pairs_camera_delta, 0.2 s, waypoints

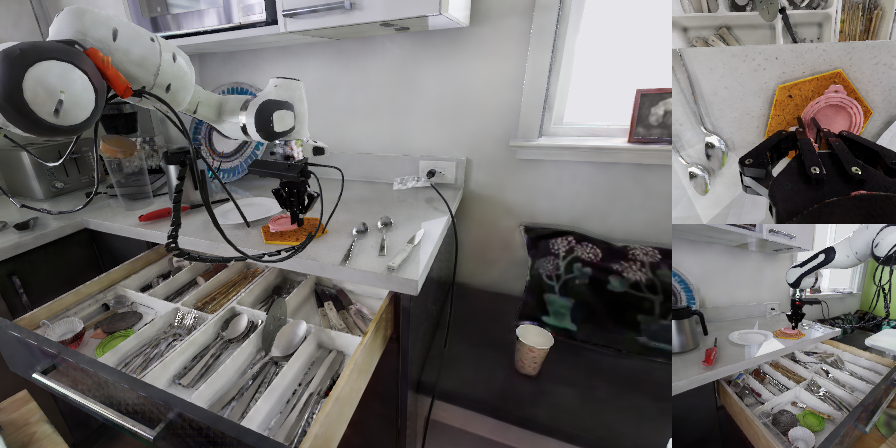R -102 -8 944, 2 91 41, -88 -18 45, 16. Camera 399, -6 -92 -39

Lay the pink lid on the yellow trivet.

position x=+12 y=+14 z=+13 rotation rx=-1.1 ry=+2.4 rz=-0.7 grip=-16
